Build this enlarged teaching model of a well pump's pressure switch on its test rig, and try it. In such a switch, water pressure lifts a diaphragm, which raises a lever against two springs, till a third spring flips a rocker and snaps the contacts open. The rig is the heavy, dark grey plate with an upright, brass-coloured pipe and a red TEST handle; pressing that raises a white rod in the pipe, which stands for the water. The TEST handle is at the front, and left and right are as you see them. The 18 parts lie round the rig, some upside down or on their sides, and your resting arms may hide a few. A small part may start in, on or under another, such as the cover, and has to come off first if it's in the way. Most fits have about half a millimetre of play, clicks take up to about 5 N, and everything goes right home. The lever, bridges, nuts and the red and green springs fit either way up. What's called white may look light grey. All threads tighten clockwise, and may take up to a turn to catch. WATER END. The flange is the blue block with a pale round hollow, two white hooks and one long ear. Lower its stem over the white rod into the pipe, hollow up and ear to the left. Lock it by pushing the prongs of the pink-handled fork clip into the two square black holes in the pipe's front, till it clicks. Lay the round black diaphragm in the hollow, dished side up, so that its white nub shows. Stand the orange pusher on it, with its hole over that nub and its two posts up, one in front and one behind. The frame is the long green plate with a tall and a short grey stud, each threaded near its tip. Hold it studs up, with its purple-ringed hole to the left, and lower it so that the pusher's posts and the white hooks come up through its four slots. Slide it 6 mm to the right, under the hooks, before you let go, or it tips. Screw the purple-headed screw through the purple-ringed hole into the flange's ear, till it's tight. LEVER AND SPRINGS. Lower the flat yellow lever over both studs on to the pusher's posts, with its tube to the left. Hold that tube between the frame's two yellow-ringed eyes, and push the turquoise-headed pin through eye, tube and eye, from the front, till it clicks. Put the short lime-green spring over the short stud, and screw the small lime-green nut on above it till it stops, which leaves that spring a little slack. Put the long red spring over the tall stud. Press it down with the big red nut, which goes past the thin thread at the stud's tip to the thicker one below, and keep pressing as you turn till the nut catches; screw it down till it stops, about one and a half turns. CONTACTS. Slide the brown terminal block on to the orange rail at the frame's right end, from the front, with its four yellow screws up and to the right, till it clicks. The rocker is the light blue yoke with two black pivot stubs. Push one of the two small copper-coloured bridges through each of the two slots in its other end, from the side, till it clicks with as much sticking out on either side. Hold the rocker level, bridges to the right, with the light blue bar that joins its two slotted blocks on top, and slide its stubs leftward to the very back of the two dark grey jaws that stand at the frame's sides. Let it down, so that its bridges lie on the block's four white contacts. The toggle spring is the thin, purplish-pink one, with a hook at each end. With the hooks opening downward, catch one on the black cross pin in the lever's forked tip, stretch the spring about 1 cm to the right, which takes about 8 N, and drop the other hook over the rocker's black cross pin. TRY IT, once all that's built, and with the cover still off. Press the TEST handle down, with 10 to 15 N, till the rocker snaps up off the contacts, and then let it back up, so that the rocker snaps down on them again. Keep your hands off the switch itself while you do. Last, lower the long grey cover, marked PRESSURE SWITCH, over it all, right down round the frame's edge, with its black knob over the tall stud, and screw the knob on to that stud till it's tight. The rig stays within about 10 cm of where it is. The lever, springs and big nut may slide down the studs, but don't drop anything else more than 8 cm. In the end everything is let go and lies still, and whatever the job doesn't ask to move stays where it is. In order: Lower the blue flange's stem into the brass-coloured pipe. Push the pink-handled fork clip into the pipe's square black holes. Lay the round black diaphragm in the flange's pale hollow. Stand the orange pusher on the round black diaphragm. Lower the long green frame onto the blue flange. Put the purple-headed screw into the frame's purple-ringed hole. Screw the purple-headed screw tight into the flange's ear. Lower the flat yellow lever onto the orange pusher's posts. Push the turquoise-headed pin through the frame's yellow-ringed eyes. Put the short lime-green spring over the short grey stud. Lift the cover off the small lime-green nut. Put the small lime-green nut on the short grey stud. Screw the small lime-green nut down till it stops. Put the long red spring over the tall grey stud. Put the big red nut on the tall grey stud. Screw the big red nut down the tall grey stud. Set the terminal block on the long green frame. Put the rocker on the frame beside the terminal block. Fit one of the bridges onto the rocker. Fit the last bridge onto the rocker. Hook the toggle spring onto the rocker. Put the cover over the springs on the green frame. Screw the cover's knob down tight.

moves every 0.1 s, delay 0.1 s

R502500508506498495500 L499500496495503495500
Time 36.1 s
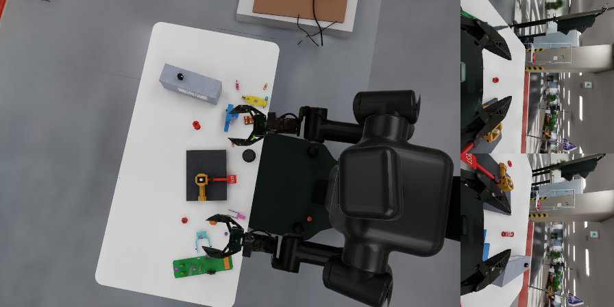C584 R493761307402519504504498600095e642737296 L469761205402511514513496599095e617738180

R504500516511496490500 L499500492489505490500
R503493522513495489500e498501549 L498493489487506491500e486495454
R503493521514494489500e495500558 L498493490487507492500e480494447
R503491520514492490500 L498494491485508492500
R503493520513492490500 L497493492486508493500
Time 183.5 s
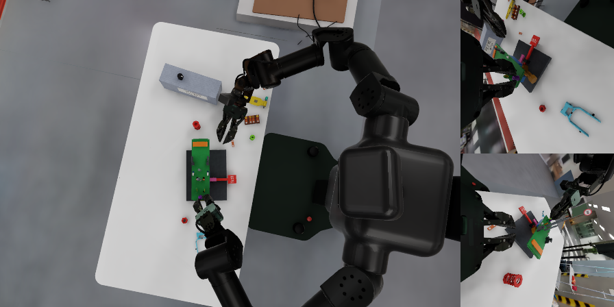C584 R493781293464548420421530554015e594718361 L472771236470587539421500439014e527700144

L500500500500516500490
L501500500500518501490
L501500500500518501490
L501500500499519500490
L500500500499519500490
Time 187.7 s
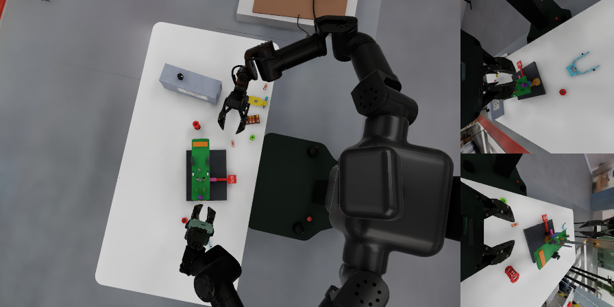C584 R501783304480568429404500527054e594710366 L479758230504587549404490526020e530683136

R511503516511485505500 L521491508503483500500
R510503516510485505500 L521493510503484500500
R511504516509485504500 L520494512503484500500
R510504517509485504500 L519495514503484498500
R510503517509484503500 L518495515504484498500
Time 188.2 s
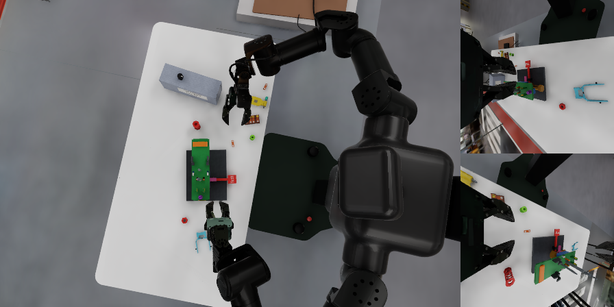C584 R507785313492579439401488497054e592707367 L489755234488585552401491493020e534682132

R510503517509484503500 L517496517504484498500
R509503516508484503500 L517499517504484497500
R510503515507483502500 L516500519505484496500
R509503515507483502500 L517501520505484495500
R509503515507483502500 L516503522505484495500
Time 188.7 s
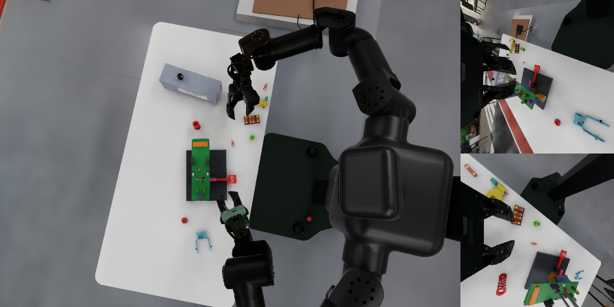C584 R513787322506587451408486464054e589705367 L497754243476582552408498461020e532687134

R509503514506482501500 L516505523505485494500e496522510
R509503515506482501500 L518508523505485493500e496525512
R509503515505482501500 L516507525506484493500
R510503515505482500500 L516511526505485493500
R509504515505483499500 L516513527505485492500
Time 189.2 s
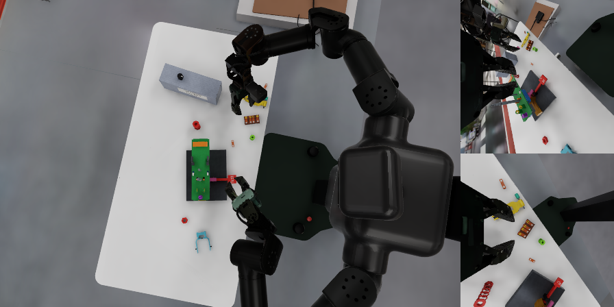C584 R519788330518592465426490434054e583706365 L503756255467579552425511435020e530697141

R509503515504482499500 L515515530505485492500
R509503516504482499500 L513518531505485492500
R508503515503484498500 L510521530504487491500
R507503512502486498500 L507522527503488492500
R505502509502489499500 L503518522502490494500e506527524
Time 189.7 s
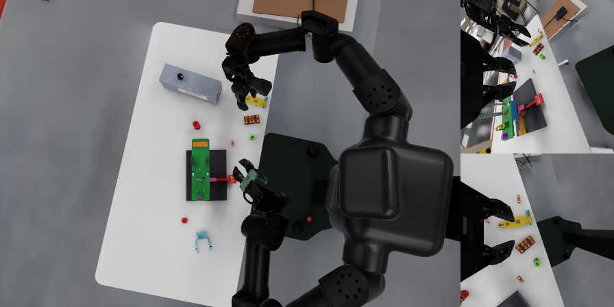C584 R525789338529593479451496413054e576706362 L507764271464579549448527419020e528712153

R504501507501491499500 L503517518501493495500
R503501505501493499500e487490499 L497513515501494496500
R502501504501495499500e488488500 L497512511501496497500
R503500508502495499500 L498510508500497498500
R503501505501496499500 L500508507500497498500
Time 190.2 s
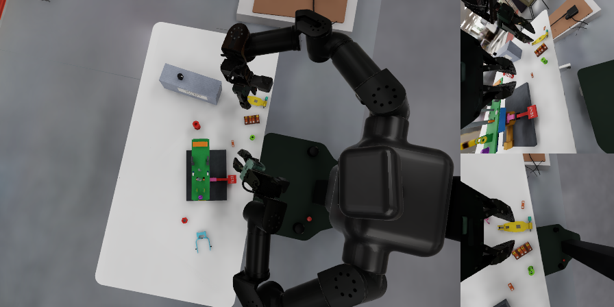C584 R526790341533593485463498407054e571704361 L507770279464581547458532415020e529721162

R501501502500497499500 L500507506
R501501501500497499500 L500507505500498499500
R501501501500497499500e493492500 L499506505500498498500
R501500501500497500500e493490501 L500506505
R501500505502497500500 L499505505500498499500
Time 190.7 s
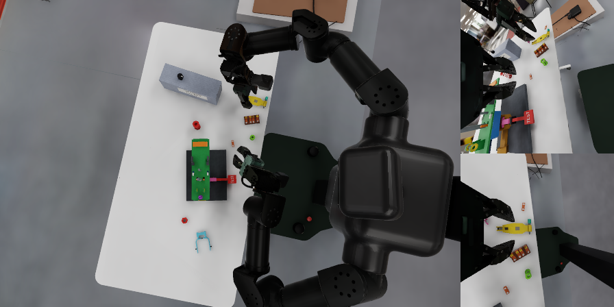C584 R527790342535593487469499405054e568702360 L506774282465581546462533413020e530723166

R502500503 L500503503
L501502500
hold
hold
R502506501
R504511502500499500500
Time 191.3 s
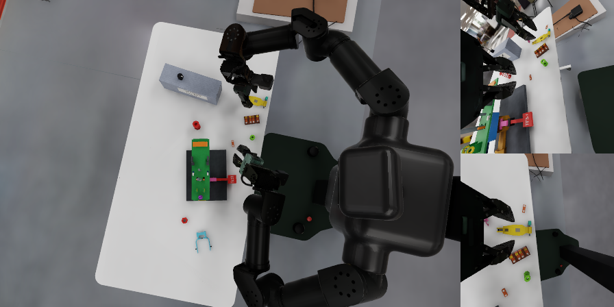C584 R528791343535593489471500404054e568701360 L506774283465582546464534413020e530724167

R505511500
R503508499499499500500
R501505499
R501505498
R501507498
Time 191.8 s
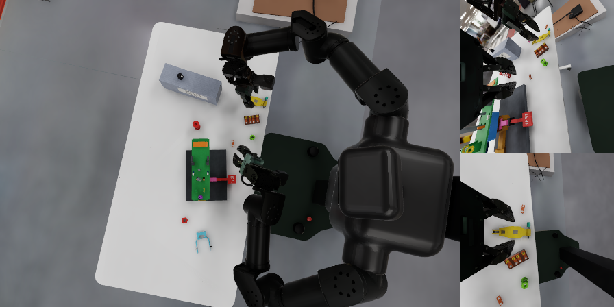C584 R530795344536593490472500404054e568703360 L506775283465582546464533413020e530724167

R502507498
R502507497
R501504498
R500501498e498495501
R499500498e497495501
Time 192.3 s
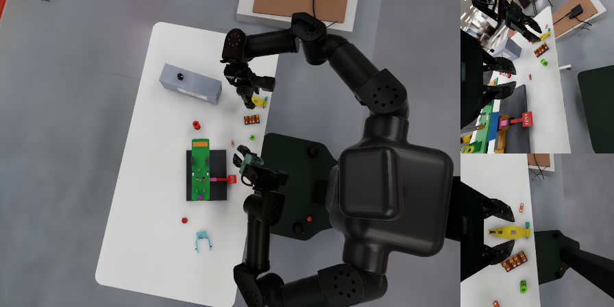C584 R531798343536593489472499404054e568704359 L506775283465582546464533413020e530724167

hold
hold
hold
hold
hold
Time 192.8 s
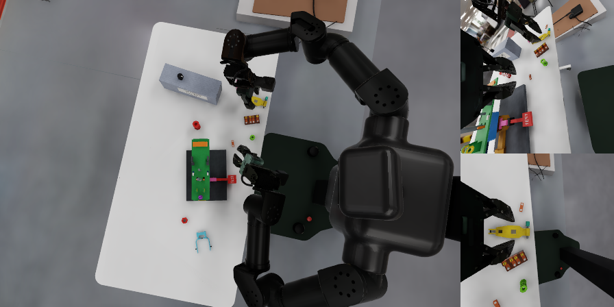C584 R531798344536593489472500404054e567703359 L506775283465582546464533413020e530724167

R499500500500500500460
R499500500501500500460
R500500500500500500460
R501501500500500500464
R501501501500500500464
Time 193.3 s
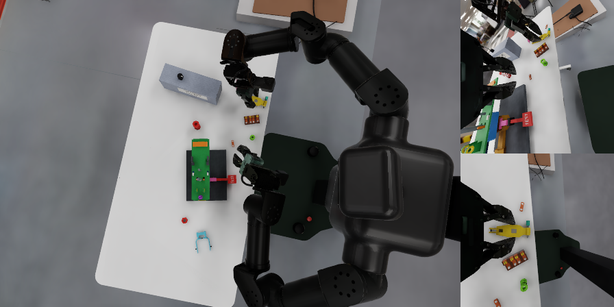C584 R530798343535593489472499404037e568703360 L506775283465582546464533413020e530724167

R500500500500500500464
R500500501
R500500501
R500500500
hold
R499488499501503500490
R499475498502506501490
R496475494502511503490
R494482490503515503490
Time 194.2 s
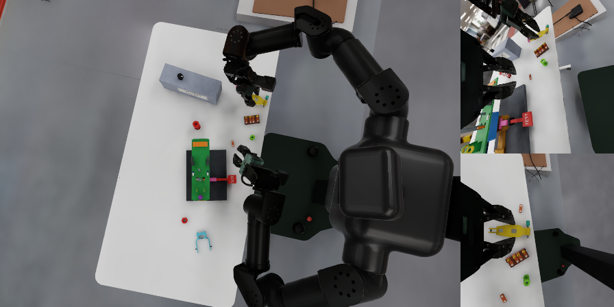C584 R530792343534593489464502407037e572700363 L506775283465582546464533413020e530724167

R492485486502516503490
R491486484502516503490
R490488482502517503490
R489489480501516503490
R488490479501516503490
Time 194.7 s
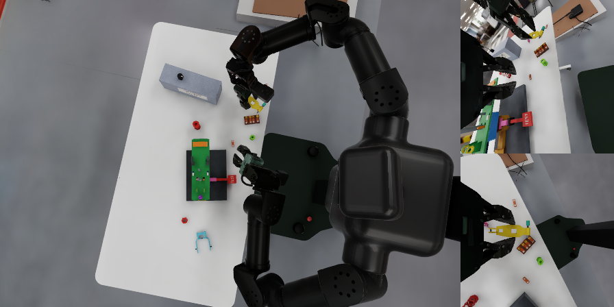C584 R525785336525596485436504423037e581695369 L506775283465582546464533413020e530724167

R487490478501517503490
R486492476500517503490
R486493476500517503490
R486494476499517502490
R485495475499517502490
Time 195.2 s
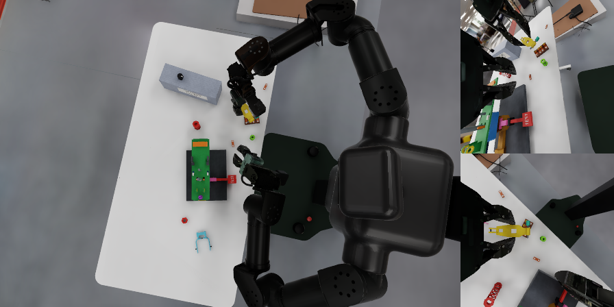C584 R519782327515597481416503446037e584695371 L506775283465582546464533413020e530724167

R484497474499517502490
R485497472498516502490
R486497474498516502490
R486498475498517502490
R486499476497517501490e492516491
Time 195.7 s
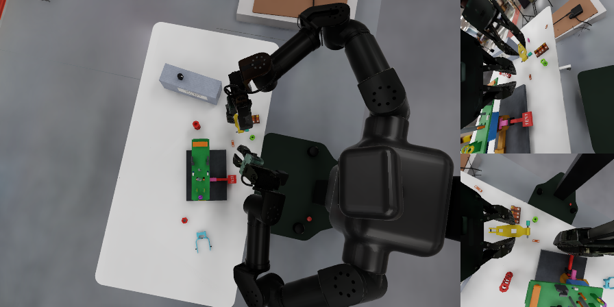C584 R510782315504597476402499481037e582698368 L506775283465582546464533413020e530724167

R487500476497516501490e492518490
R492500484498509501490
R493499486498508501490
R490500487497513501490
R493500486497510501490
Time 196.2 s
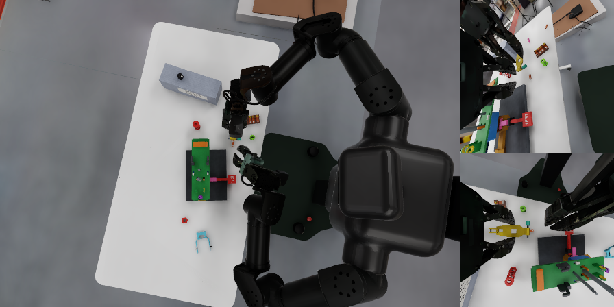C584 R505782308497596474400498504037e579704365 L506775283465582546464533413020e530724167

R495500489498509500490
R495500490497509500490
R495500489497508501490
R495500493498507501490
R496500491497508500490
